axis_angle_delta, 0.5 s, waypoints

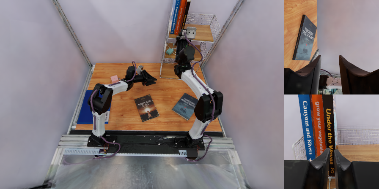R 552 -216 482, 85 -12 51, -13 -99 -1, 6. L 414 -66 183, 29 -93 -20, 7 -19 98, 27. Camera -114 11 864, 51 2 -86, 2 -100 -1

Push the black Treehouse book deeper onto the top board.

right position: 4.0 -0.3 -1.8; rotation: -0.13 0.99 0.08 3.0; gripper: 0.6
left position: 0.0 0.0 -0.1; rotation: 0.37 -0.47 0.80 0.1; gripper: 2.7
